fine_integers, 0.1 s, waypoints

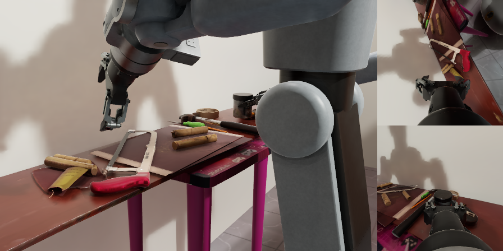R 376 -362 62, 87 34 -35, 37 -93 0, 66. L 305 313 164, 79 -25 -57, -46 38 -80, 103. Camera -256 751 296, 60 -76 -24, -79 -62 0
37605,-36162,6212,-23737,-4526,-16524,6574,30514,31283,16430,-11560,20249,-8970,10320

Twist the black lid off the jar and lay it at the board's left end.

38040,-33304,8485,-23789,-5985,-16877,2422,31618,27039,16549,-8924,20955,-8986,10320
